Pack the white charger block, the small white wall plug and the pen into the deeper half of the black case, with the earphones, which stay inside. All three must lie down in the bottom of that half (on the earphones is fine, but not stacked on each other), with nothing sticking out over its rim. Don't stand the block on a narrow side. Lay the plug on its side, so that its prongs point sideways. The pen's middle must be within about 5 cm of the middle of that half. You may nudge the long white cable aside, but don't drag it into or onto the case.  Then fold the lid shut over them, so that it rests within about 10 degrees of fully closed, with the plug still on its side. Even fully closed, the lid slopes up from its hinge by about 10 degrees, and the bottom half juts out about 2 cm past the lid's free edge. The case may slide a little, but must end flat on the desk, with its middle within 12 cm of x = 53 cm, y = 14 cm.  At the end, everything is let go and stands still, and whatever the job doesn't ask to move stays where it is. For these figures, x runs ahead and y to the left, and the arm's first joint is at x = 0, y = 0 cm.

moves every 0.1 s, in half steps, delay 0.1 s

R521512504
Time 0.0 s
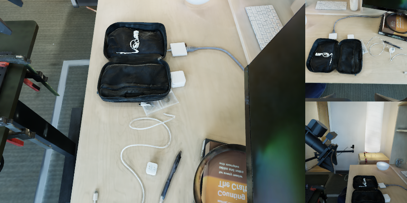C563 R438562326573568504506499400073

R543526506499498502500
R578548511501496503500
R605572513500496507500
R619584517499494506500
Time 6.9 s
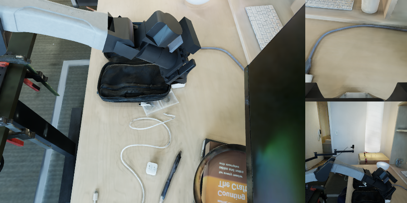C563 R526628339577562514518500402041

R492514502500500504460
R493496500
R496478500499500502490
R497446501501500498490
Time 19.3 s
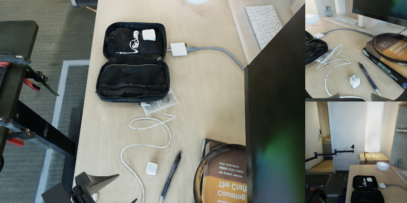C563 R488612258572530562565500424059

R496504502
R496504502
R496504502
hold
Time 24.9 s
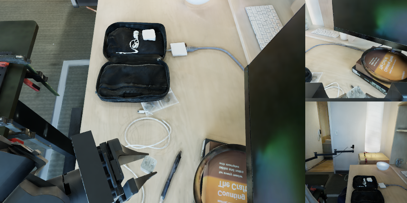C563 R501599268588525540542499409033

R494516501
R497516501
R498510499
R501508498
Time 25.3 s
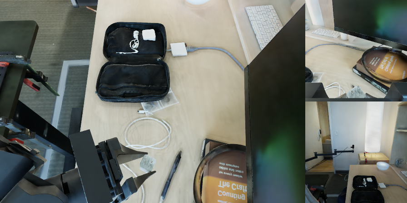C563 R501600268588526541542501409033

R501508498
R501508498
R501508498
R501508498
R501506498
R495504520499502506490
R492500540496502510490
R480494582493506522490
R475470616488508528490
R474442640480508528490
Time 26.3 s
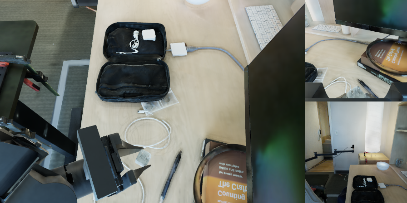C563 R496606278584536540540509409033

R477426643476510527490
R470440635475512529490
R460468626476518535490
R450498622481522542490
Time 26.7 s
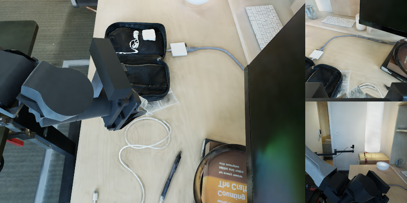C563 R495595305579549537541504409033

R443516622480524547490
R442518624481522545490
R442512624481522542490
R447502620481524538490
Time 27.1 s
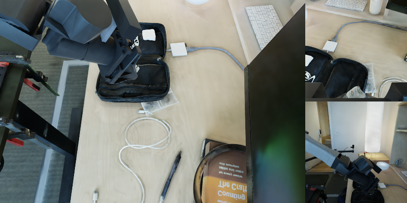C563 R487601329565570530537506407033

R458490617480524532490
R468492616480524528490
R468512616481522531490
R459544616481522538490
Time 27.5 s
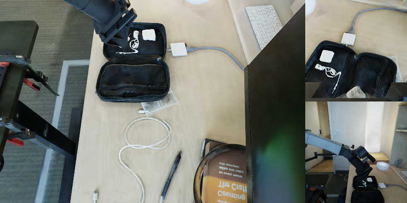C563 R482596354558578523532504405033

R448568614480522544490
R444568604480522544490
R448556595481520538490
R457552572482518533490
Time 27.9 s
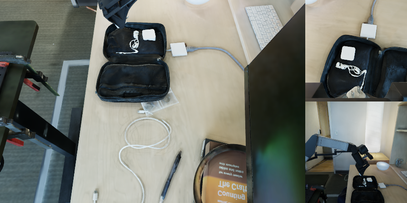C563 R476605376543589516527504404033

R463556552482516529490
R470576521482514529490
R471598501484510530490
R477606488483508527490
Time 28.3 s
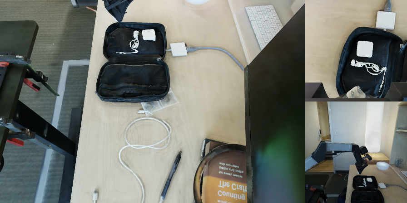C563 R474613385533594510522503402033

R481604486486504522490
R489584488490504515490
R495564492494502510490
R502538497
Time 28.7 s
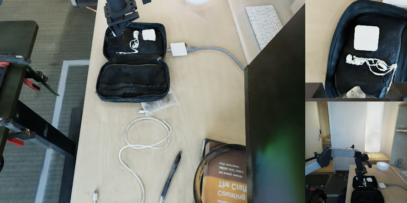C563 R470627383522597505520500402033

R506522499
R504512498
R504508498
R501510498
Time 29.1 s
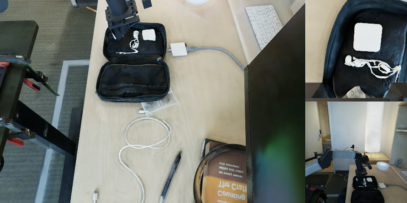C563 R471629384522597505520500402033

R501512498
R499512497497500501520
R499510497497500501520
R498506496497500501520
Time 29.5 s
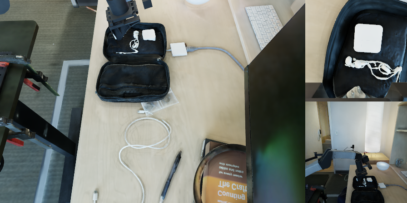C563 R471629384522597505520500402049

R499506497
R499506497
R499504497
R500502496
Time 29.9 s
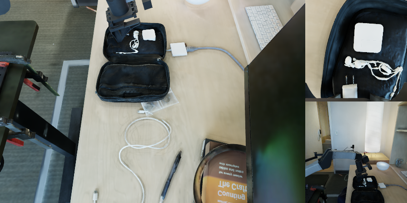C563 R471630384522598504520500402054

R502498497
hold
hold
hold
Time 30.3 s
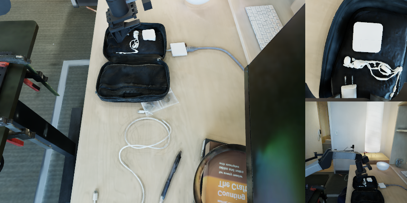C563 R471630383522598504520499402054

hold
R500474500502500497500
R500452500501500494500
R502412497504500486500
R509364494507500478500
R522342472509502470500
R540336454513500461500
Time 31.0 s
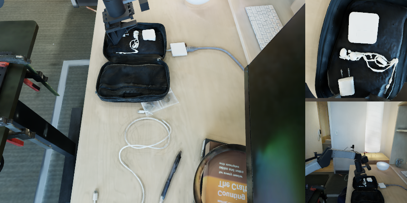C563 R468624381521598502520497402054

R548366415513500461500
R561400383510500461500
R569426362510500461506
R570434357508498460506
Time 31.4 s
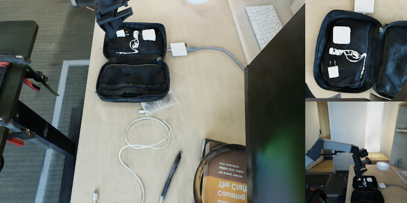C563 R471610363532595502515498401054

R566428364509494459508
R568416375510490454500
R569406381512488451506
R568406380511486452500
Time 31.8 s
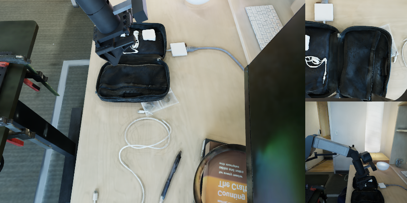C563 R477607338541591501510497401062

R564408375510486454506
R560414373509486456500
R554418371508486458506
R551420372505486458500
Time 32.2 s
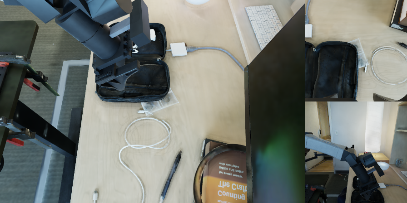C563 R484601314552585503507499400068

R553426373503486457505
R559432372501486456500
R567450370501484456500
R571476367500484458500
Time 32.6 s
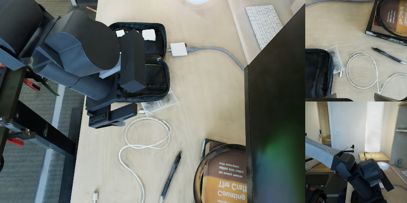C563 R487596290563578504505501400071

R567520374501486465500
R557552382501486472500
R554570409500486474500
R556570429497484475500
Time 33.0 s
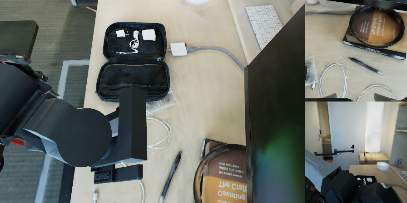C563 R493606269569572505504503400071

R558564460495484474500
R560558479494486475500
R556542493493486477500
R553530498493488477500
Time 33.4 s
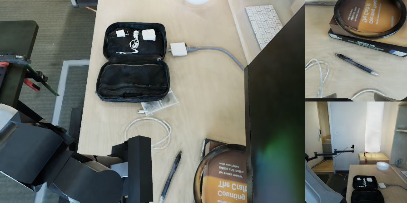C563 R495622263570571507505505400071

R546502498492488479500
R542482500492490479500
R538470500494490480500
R537468502493490481500
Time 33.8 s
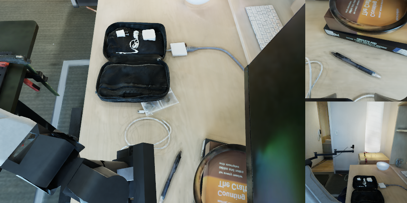C563 R497626262572569507506504400071

R531472503493490484500
R530472505493490484500
R526478504495492485500
R517484506496492491500
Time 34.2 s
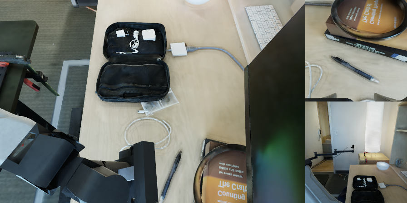C563 R500624262575566507508502400071

R510490506499496494500
R504496505
hold
hold
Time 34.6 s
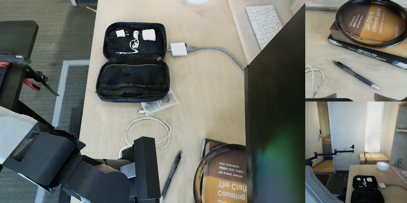C563 R501623263577564509511500401071

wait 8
R509504501
R522510502
R542518505
R546540512503504507500
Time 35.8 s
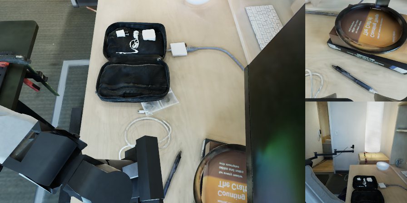C563 R507619261580559507511497401071

R535560519506504513500
R521570523509506520500
R503568518510508522500
R491556511509510520500
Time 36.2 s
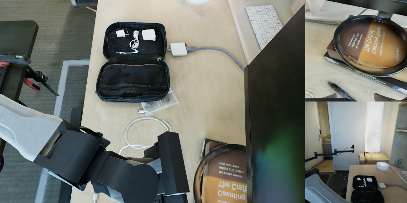C563 R517622263581558508513496401071

R480548506509510520500
R477540502507508516500
R480536502505506515500
R479538503505506515500
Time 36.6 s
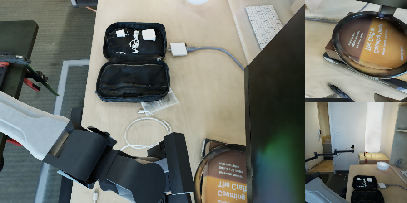C563 R516623264580559507511497401071

R479538503505506515500
R482536503506506513500
R483546504504506512500
R488550504504504509500
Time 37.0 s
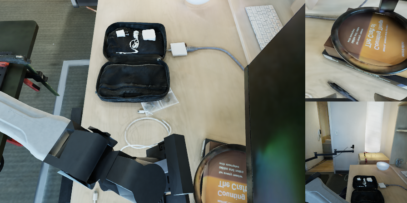C563 R515626264578562507510499400071

R493548503502502504500
R495548504
R498546503
R502542501
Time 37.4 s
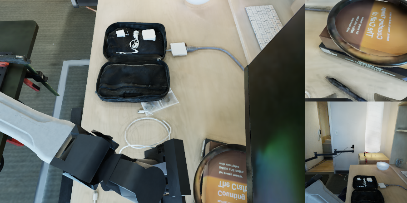C563 R513632264576565507509501400071

R506530499
R506520499
R504518500
R504518500
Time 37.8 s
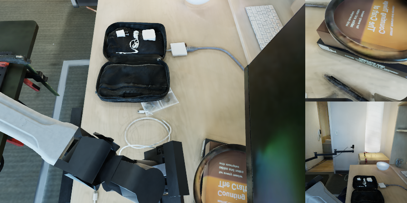C563 R513633264576565507509500400071

R502516501
R502514501
R499510502
R495508504
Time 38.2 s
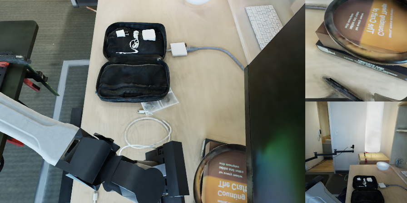C563 R514633264577563506508500400071

R495508504501500503495
R495508504502500504495
R495508504
R495508504
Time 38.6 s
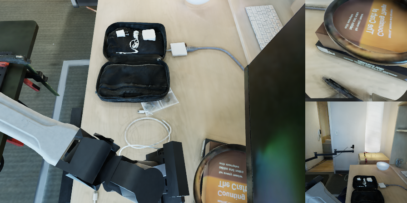C563 R515633264578563506508500400065

R493508503
R493508503
R493508503
R493508503501500503495
R493508503501500503495
R493508503501500503489
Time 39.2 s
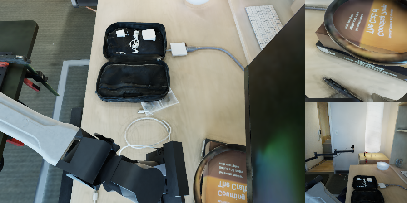C563 R515633264578563506508500400057

R495508504
R495508504501498503490
R495506504501498503495
R495506504501498503489
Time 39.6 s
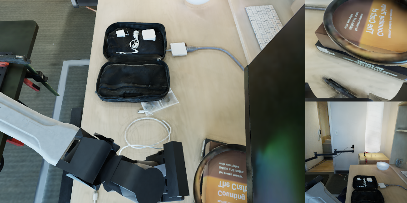C563 R515633264578563506508499400044

R495508504
R495508504501498503489
R495506504501498503494
R489506507501494503495
